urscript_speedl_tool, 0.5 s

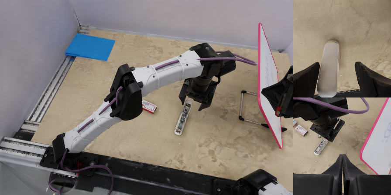R 280 351 250, -15 43 89, 99 0 17, 0. L 179 624 375, 9 98 18, 92 -1 -39, 61. Camera 711, 0 84 54, 100 0 0

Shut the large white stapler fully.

speedl(in_tool([0.001, 0.000, -0.001, 0.01, 0.01, -0.01]), a=5) # right
rq_move(255) # right
speedl(in_tool([-0.006, -0.005, 0.010, 0.02, -0.03, -0.01]), a=5) # left
rq_move(81) # left
